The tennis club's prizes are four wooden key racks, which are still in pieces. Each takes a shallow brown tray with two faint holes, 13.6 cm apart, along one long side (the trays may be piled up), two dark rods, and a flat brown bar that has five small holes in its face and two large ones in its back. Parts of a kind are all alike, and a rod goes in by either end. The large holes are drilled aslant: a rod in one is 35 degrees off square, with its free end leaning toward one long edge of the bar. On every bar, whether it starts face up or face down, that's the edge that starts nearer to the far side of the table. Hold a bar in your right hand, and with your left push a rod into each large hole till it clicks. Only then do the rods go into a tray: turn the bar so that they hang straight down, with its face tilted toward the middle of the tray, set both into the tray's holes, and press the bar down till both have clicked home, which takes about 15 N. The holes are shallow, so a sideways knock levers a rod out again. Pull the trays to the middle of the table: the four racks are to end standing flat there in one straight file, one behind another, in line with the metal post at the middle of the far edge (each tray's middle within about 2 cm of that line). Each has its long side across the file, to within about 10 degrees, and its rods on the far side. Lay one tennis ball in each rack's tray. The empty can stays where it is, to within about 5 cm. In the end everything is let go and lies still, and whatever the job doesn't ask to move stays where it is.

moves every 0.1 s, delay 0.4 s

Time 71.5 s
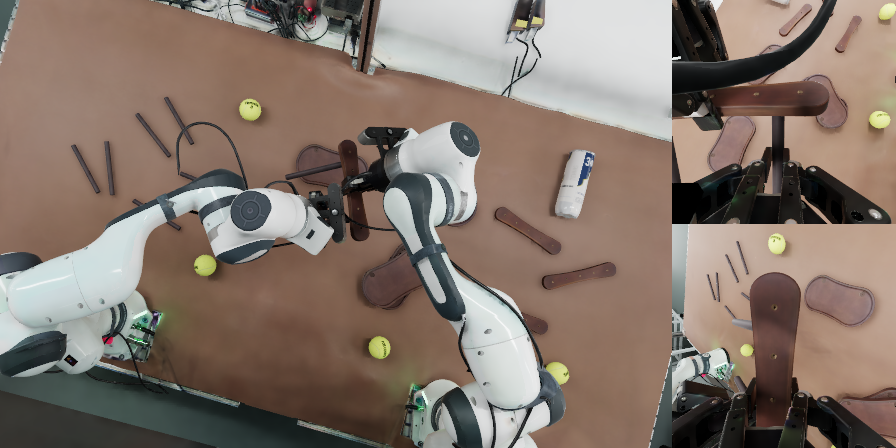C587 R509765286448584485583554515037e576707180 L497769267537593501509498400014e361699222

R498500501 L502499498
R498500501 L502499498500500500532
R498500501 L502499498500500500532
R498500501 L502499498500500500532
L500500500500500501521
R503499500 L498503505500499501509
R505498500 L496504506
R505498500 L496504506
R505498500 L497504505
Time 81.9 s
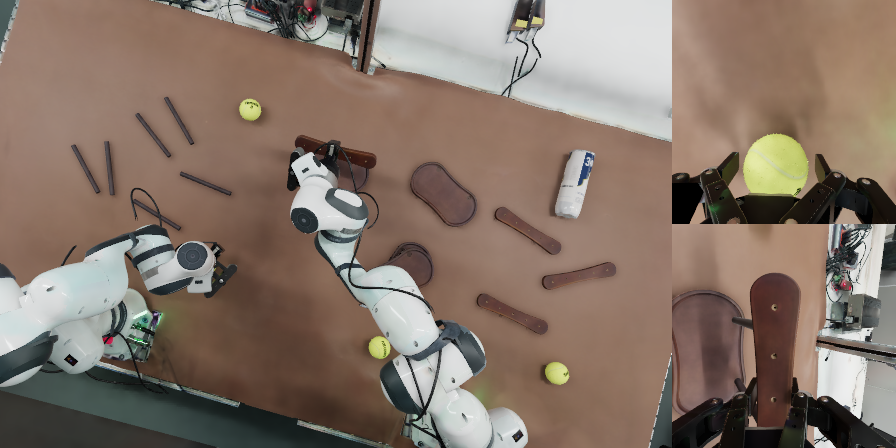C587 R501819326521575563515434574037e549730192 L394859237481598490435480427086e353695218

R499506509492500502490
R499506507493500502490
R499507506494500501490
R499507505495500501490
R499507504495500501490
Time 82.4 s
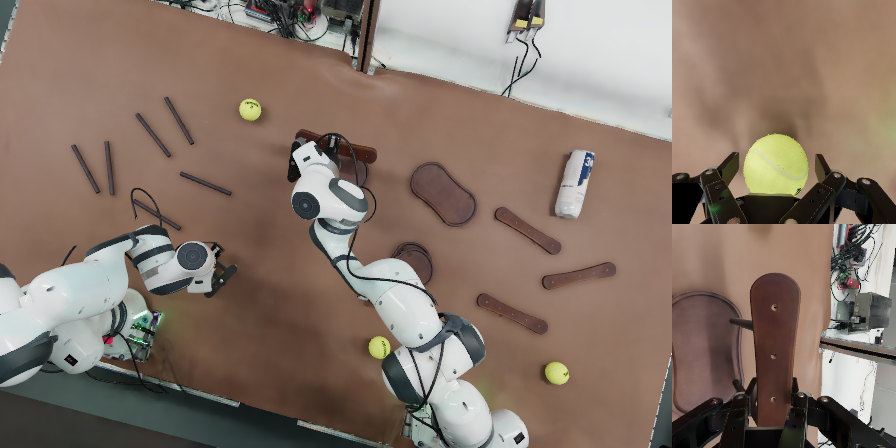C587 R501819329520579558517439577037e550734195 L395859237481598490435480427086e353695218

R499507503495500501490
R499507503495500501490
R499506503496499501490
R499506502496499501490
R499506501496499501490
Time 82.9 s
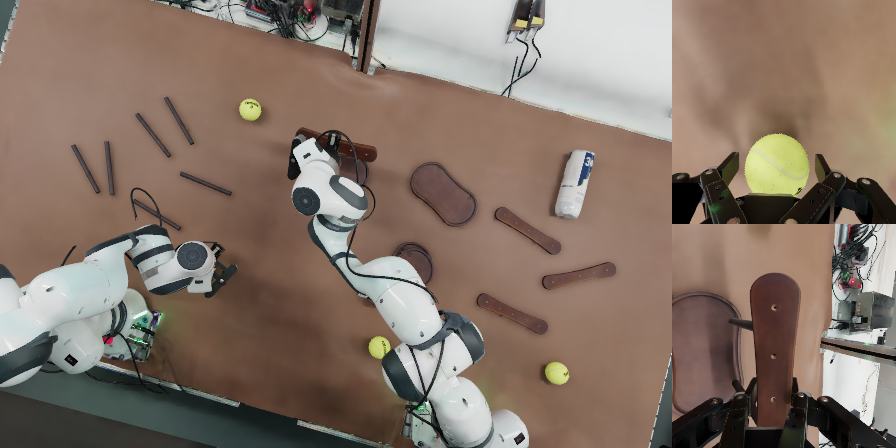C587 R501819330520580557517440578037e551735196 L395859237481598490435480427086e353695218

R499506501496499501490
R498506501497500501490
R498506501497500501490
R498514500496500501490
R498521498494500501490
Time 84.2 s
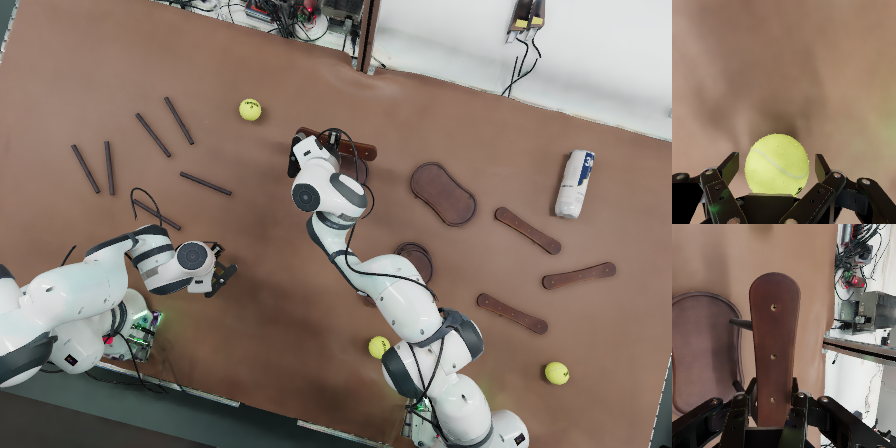C587 R501820331520581556517441579037e551737197 L395859237481598490435480427086e353695218

R499522496494500501490
R498512499496499501490
R498507500497499501490
R498503502497499501490
R498499501497499501490
R498495501497499501490
R498490501497499501490
R499485501497499501490
R499483504
R500481507498501501490
R500481507
R498482508
R497484507
R496485506
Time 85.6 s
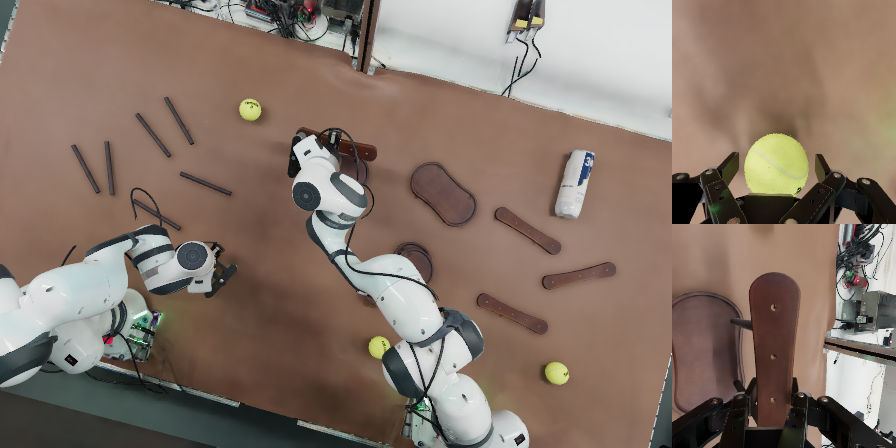C587 R501820330520581555517442580037e551737197 L395859237481598490435480427086e353695218

R496485506
R496484506
R497486506
R498490504
R499495502
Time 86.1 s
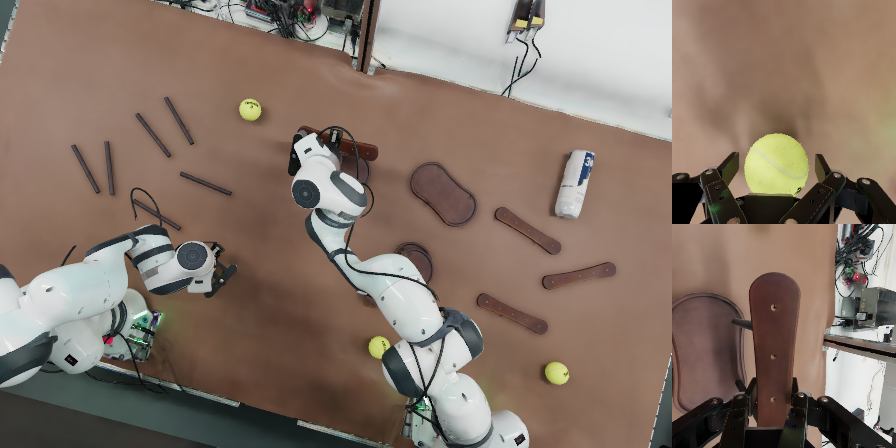C587 R502819331521582554519443580037e551737197 L395859237481598490435480427086e353695218

hold
R499502499
R499502499
hold
hold
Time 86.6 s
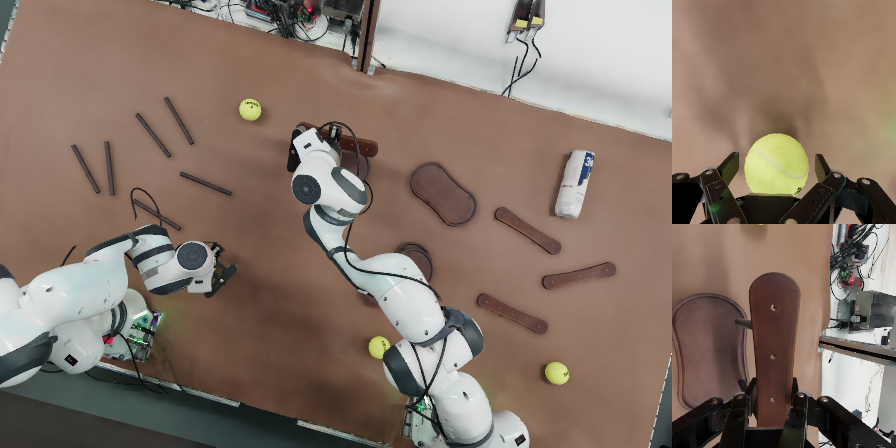C587 R502815332520582554519443580037e551738198 L395859237481598490435480427086e353695218

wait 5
R500503500
R499508500
R499512500
R498515500
R498514501 L500500500500500500460
R497512502 L500500500500500500460
R497509503 L501489501500501499460
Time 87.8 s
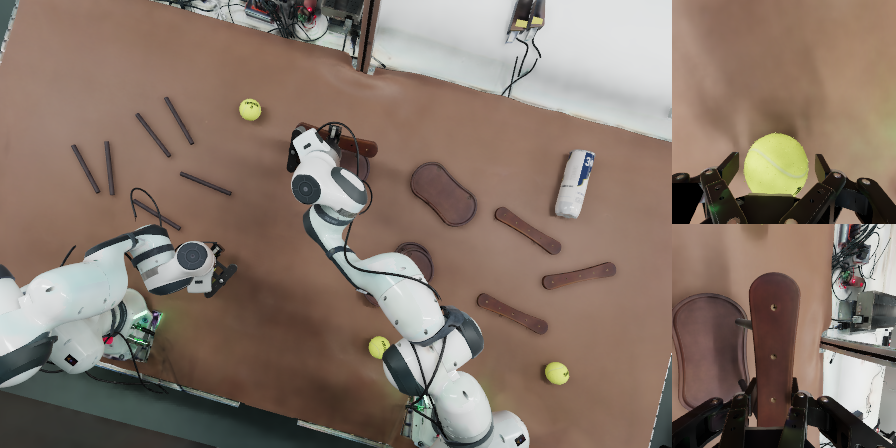C587 R501815332520582553518444580037e551738198 L395859237481598490435480427086e353695218

R497506503 L502479502500501499460
R498505503 L515461511501505497460
R498505503 L528447520502509495460
R498505503502501501533 L547449533504514492460
R498505503502501501533 L561457542505518490490
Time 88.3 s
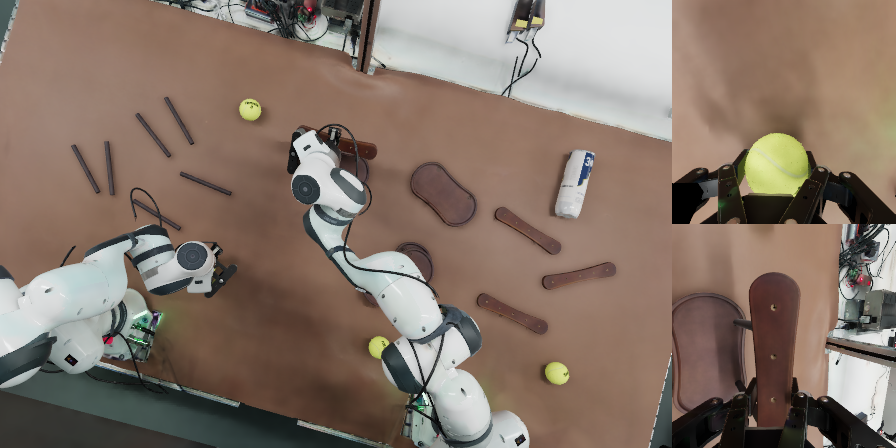C587 R501820332520583552518445581037e551740198 L395859237481598490435480427065e352695218

R497496496502502501533 L570475547506521489490
R496488489501503501528 L573490551506523491490
R500479468499511506516 L576502554507524492490
R506470448497519510505 L580510556506525492490
R517475431494529515460 L583515557506525493490
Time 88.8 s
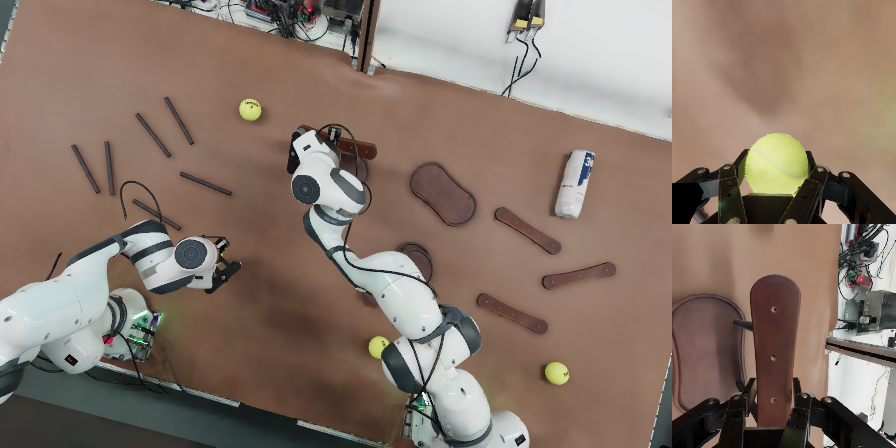C587 R501820332520583552518444581048e551739198 L406842247488599499424490435064e344692209

R527483419491535517460 L584517558507525493490
R534496417490539517460 L584517560508524494490
R538507418489540516474 L583516560509524494490
R539515422489541515488 L583516560510524495490
R540518426490542514500 L583515559511525496490
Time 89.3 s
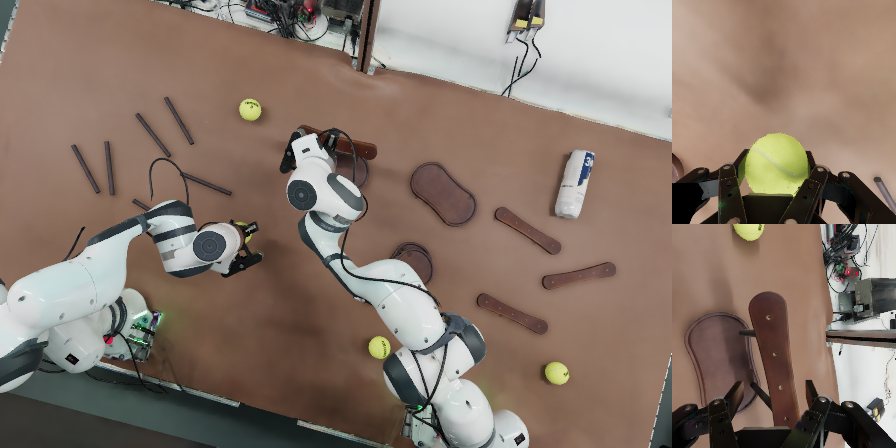C587 R498812324518585549541448575063e551732194 L430836265500599514409506460064e351694217

R540518429490543512500 L584516558513525497490
R540517430491544511500 L585517557513525497490
R539515430491544509500 L584520556514523497490
R538514430491544507500 L582524555514522498490
R538514429490545505500 L576532554513520499490
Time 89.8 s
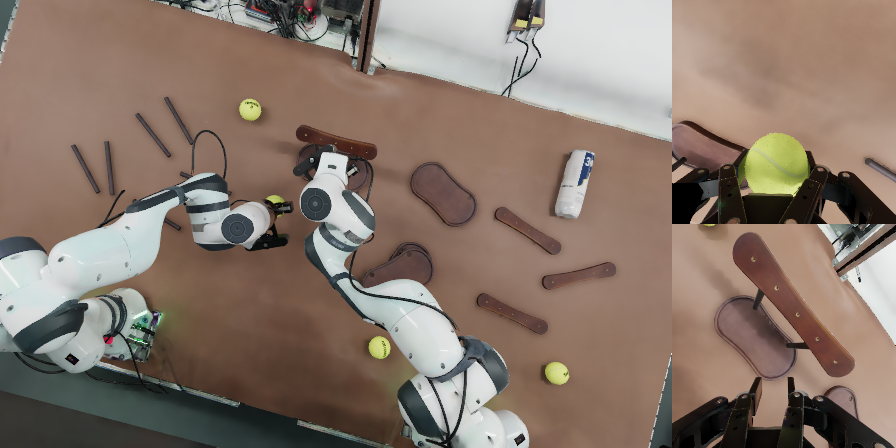C587 R507813302518594530583469547030e557717185 L456835286512596526402516489064e364703231

R538513429490545504500 L572538552512518500490
R537513430490545503500 L563547547510515500490
R537513430491545501500 L555553542508512500490
R537514430491545499500 L543552532506509500490
R537514429490545497500 L533548523504507500490
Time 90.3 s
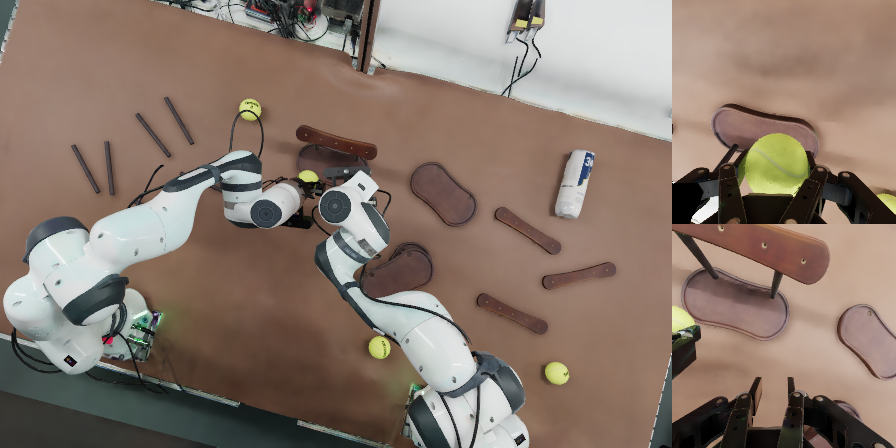C587 R517819283518598510598482497030e561711179 L481836305523590537403518516064e376716241

R536516430490544496500 L524540514504506500490
R535518431490543495500 L517533508503505500490
R531521437491538494500 L512527504503504501490
R528523442492534494500 L510524502503504501490
R522521453494524495500 L508523502503504501490
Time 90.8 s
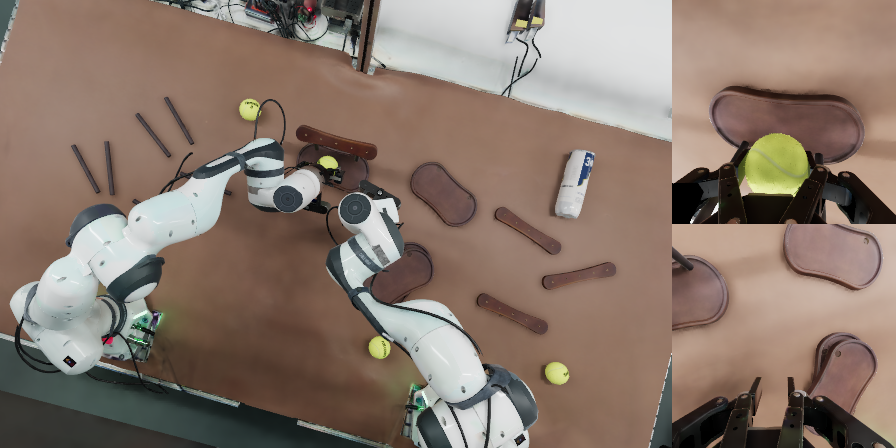C587 R527825264517598490582481446030e564706175 L494847318527588540405518526064e386732249

R517519463495516496500 L508523501502504501490
R512512473497509498500 L507523501502504501490
R508507479498506499500 L507522501502503501490
R506504483499504500500 L507522501502503501490
R506503485499503500500 L507521501502503501490
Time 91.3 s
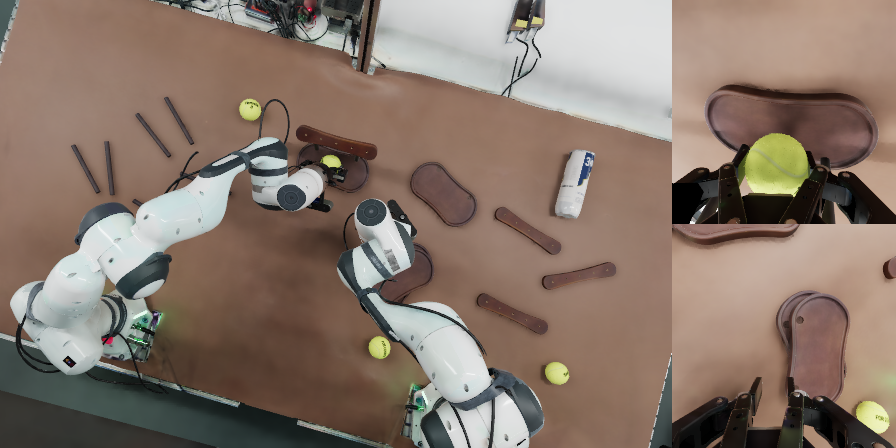C587 R534834249516596475551471419030e565705174 L496850319528587541405518527064e388736250

R506503485 L507521501502504501490
R506503485 L507520500502503500490
R506502486 L505517499
R505500489 L503510500
R503497493 L501503501
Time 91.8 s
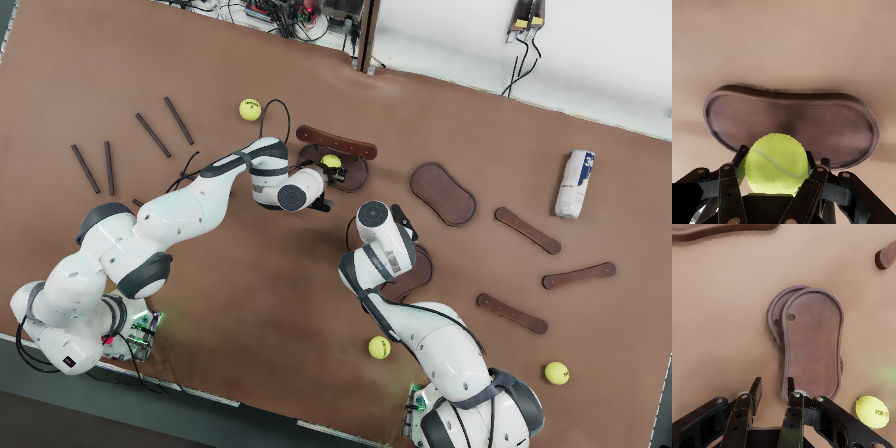C587 R535835247516595473547469417030e565705174 L496851319528587541405517527064e388737250

R501496496
R500497499 L497501499
L497501499
L497501499
R499502501 L497501499
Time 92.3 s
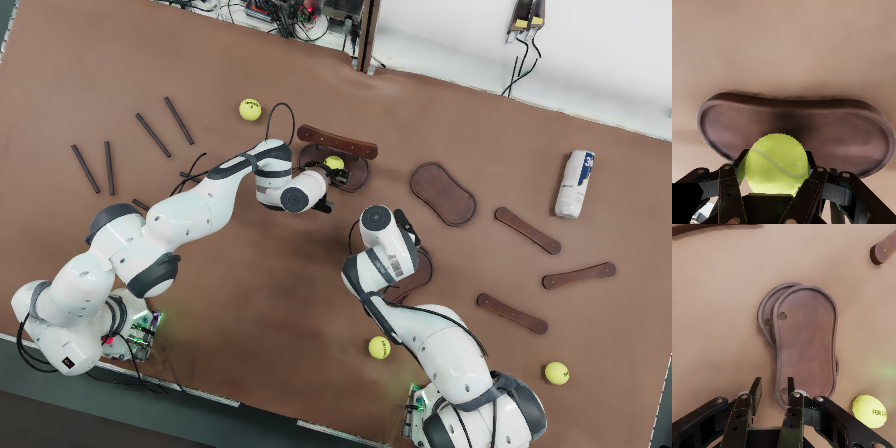C587 R537836243515595472545468417030e566704172 L499855320529586542406517531064e391741250

R499502501 L497501499
R499502501 L497501499
R499502501 L497501499
R499502501 L497500499
R499502502 L497500499
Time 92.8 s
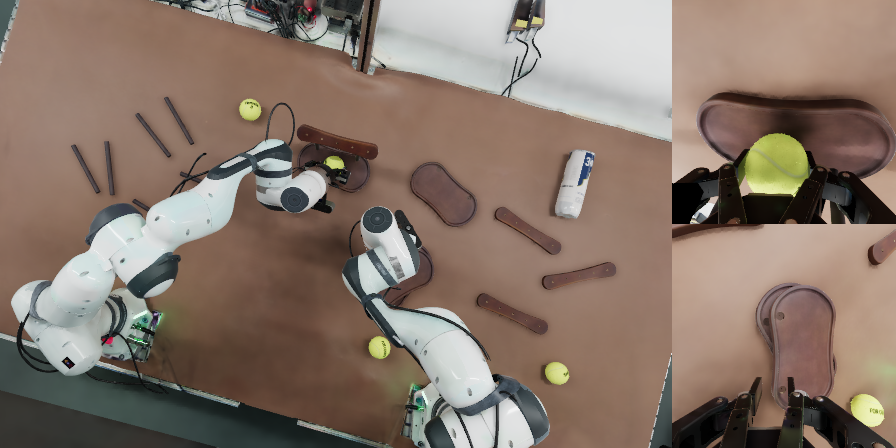C587 R537835243515595472545468417030e567703171 L499855320529586542406517530064e391741250

R500502502 L497500499
R500502502 L497500499
R500502502 L497500499
R500502502 L497500499
R500502502 L497500499
R499502502 L497500499
R499501502 L497500499
R499500502 L497500499
R499499502 L497500499
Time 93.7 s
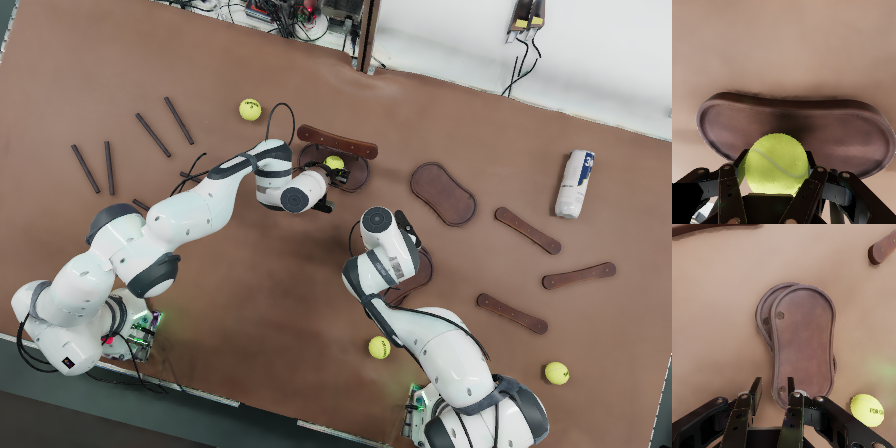C587 R537836243515595472546468417030e566704171 L499855320529586542406517530064e391741250

R499499502 L498500499
hold
hold
hold
hold
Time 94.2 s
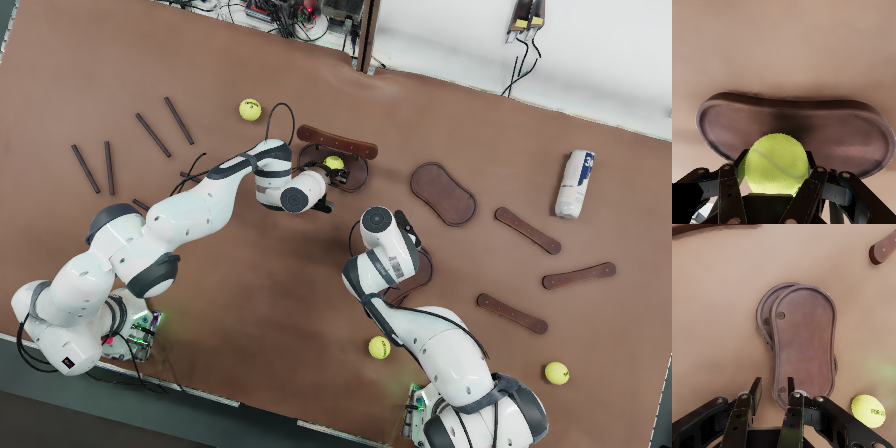C587 R537836243515595472546468417030e566704172 L498855320529586542406517530064e390741250

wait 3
R503504498 L501500500500500500523
R505510498 L501500500500500500523
R508518496 L496491494499500500523
R511526495 L493482489499500500516
R512530495 L481463482497496499500
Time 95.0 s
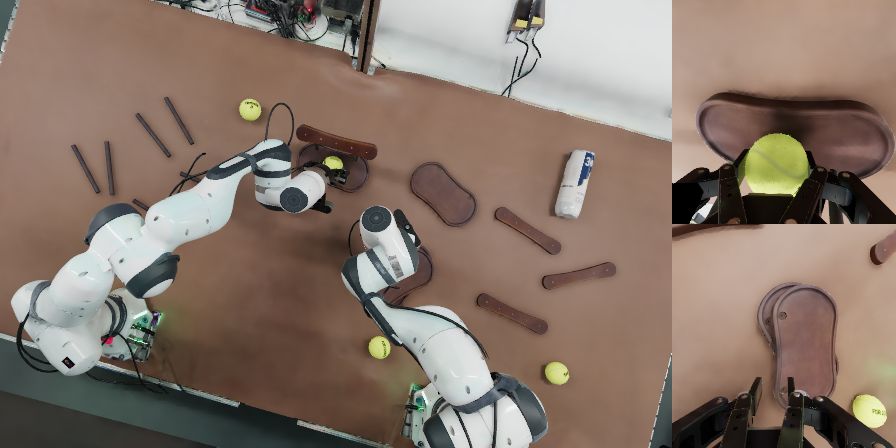C587 R537836243515595472546468417030e566704172 L498855319529586542406517530064e390740250

R513531494 L468448475496493497500
R512527493 L448444473492486496460
R512523494 L431447473488481496460
R511518494 L418460478485475496460
R510514495 L411472483482471495469
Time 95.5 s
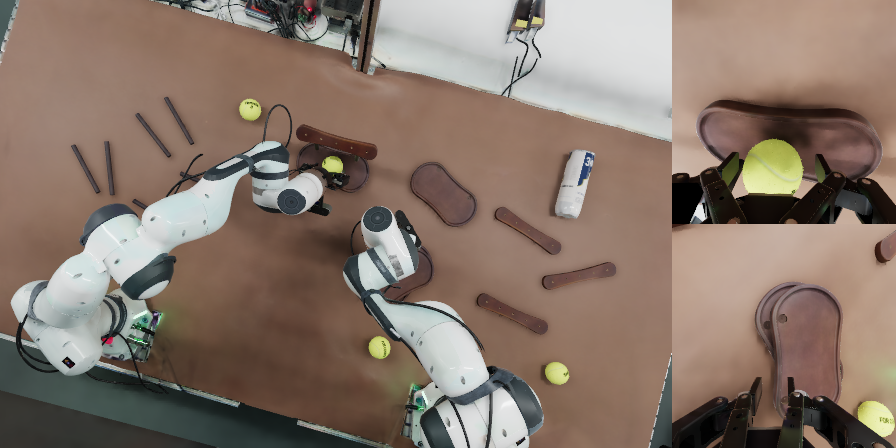C587 R539843243516595471544467417030e565706175 L495854316527587540405517528086e388736249

R509511495501498501500 L410482487481467495484
R508510495501497501500 L412488489481466495493
R508508496501497502500 L415489491482465496500
R507507496501497502500 L418489493483464496500
R507506496501498501500 L420487494484463497500
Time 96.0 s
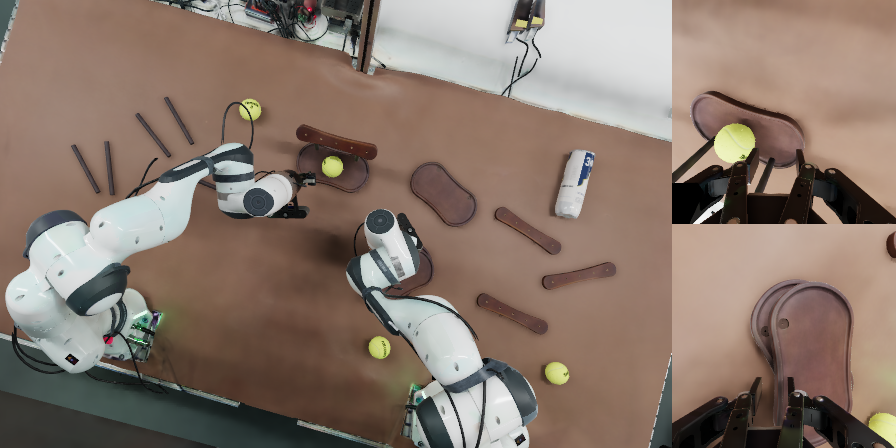C587 R541851242516594471543467416030e564708178 L469840309521592534403523499041e373715244

R507505496 L422486495485463498500
R506504496 L422485496486462499500
R506503496 L424485496487462499500
R506502496 L426487497489463500500
R505502497 L429490498490464501500
